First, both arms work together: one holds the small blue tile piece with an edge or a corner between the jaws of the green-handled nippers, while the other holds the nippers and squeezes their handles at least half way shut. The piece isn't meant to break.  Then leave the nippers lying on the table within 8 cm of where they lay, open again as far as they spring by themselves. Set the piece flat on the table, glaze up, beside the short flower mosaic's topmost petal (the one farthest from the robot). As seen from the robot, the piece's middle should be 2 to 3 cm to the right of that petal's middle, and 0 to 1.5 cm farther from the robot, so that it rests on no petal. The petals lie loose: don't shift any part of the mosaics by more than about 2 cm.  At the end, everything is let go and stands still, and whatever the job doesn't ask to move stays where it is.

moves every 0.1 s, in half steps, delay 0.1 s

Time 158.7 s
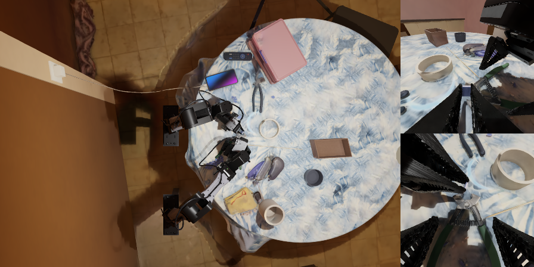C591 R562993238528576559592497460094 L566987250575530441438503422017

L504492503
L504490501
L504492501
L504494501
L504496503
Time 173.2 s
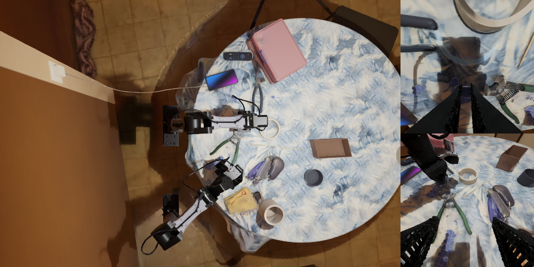C591 R556967212558561554569498428093 L567990263506600501501501400017

hold
L504512501500500502500
L506524501499500506500
L507532503499500508500
L507534503499500508500
L506526503499500506500
L506520503499500504500
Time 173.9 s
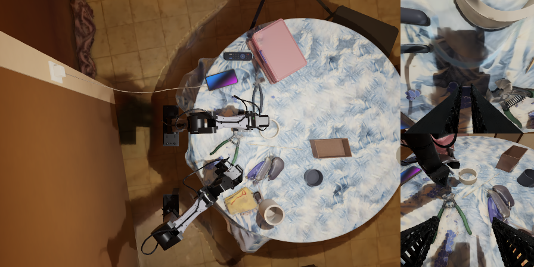C591 R556967212558561554569498428093 L568995263500600500501500400017

L506514503
L506510503
L506506503
L506504503
L507504503
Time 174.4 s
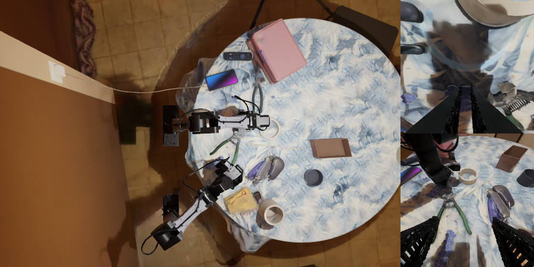C591 R556967212558561554569498428093 L568997263499600500501500400017

L507504503
L507504503
L506502503
L506502501
L506500499
L506500501
L506500501
L504500501
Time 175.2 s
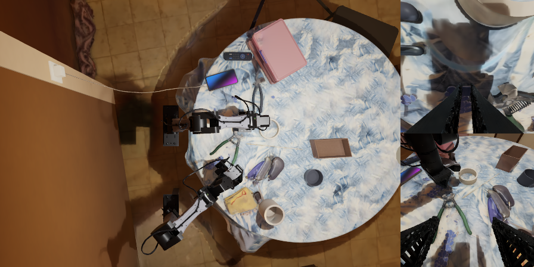C591 R556967212558561554569498428093 L568997263499600500501500400017

hold
hold
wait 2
L502502500
L504504501500500502500
L504504499
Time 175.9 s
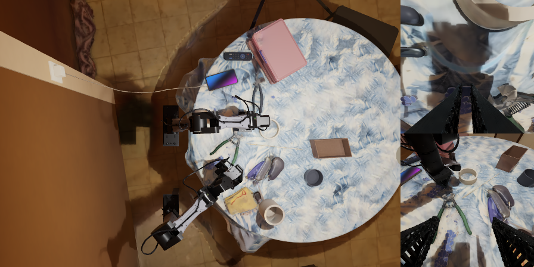C591 R556967212558561554569498428093 L569998263500600500501500400017

L502506500
L496506499
L496504499499500504500
L496504499
L496504499
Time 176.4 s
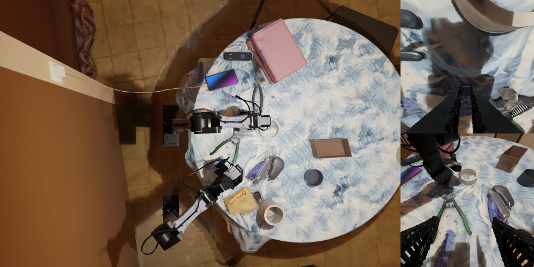C591 R556967212558561554569498428093 L570999263499600500501500400017

L494502499
L494500499
L494500499
L494500499
L494500499
L494500499
L494500501
L494500501
L494500499
hold
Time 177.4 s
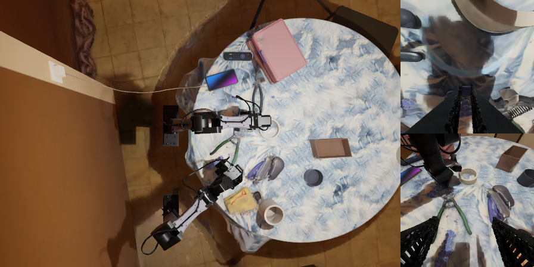C591 R556967212558561554569498428093 L569999263498600500501500400017

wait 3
L500502500
hold
L500504500
L498504500
L500504500
L498504500
L500504500500500500514
L500504500500500500509
L500504500500500500505
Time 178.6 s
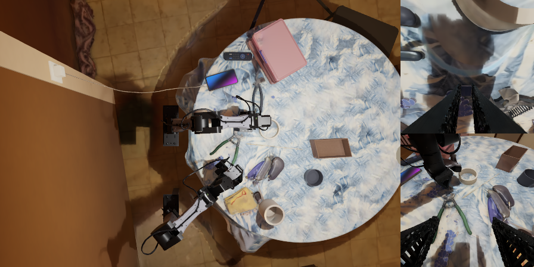C591 R556967212558561554569498428093 L569999263498600500501500400028

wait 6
L500490500501500496500
L500478500501500494500
L496450499501500486500
L494422499502500478500
L490396500501500472540
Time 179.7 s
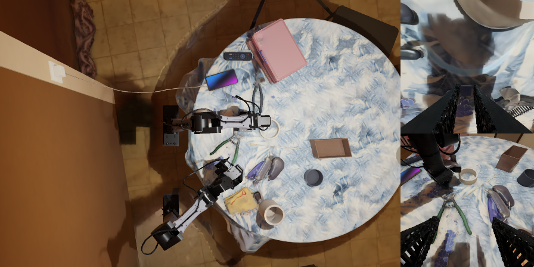C591 R556967212558561554569498428093 L567998263498600500501500400027

L498376502503500464540
L496392501502500468540
L490416500501500476529
L490448500501500486520
L494468501500500490506
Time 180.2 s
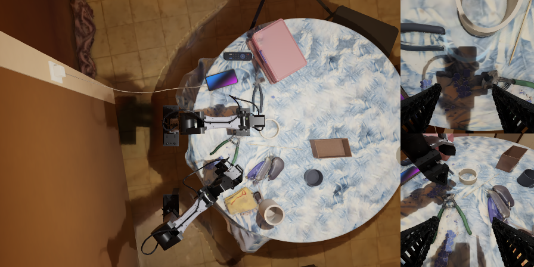C591 R556967212558561554569498428093 L566982263514599501501501400093

L496474501501500492500
L498472502501500492500
L502468502502500490500
L502468500500500490500
L502472500500500492500
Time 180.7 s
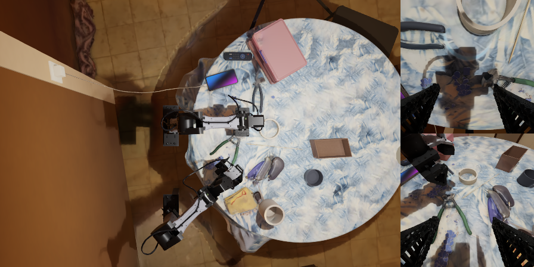C591 R556967212558561554569498428093 L566981263515599501501501400093

L500482500
L498496502
hold
hold
hold
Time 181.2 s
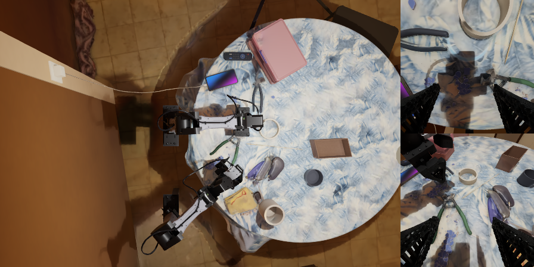C591 R556967212558561554569498428093 L566979263518598501501501400093

hold
hold
hold
hold
hold
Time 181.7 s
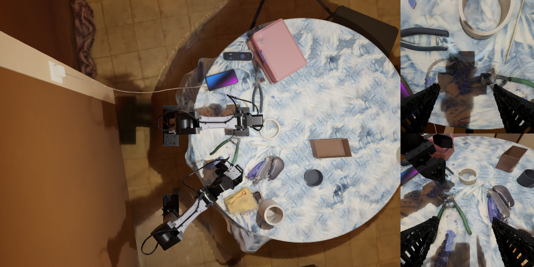C591 R556967212558561554569498428093 L566979263517598501501501400093

hold
hold
hold
hold
hold
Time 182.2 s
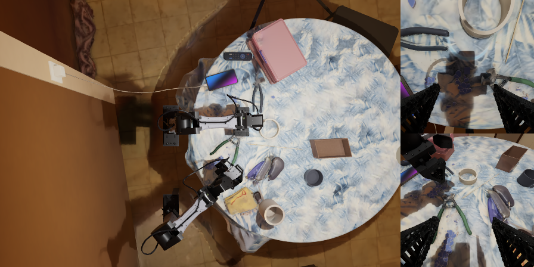C591 R556967212558561554569498428093 L566979263517598501501501400093

done
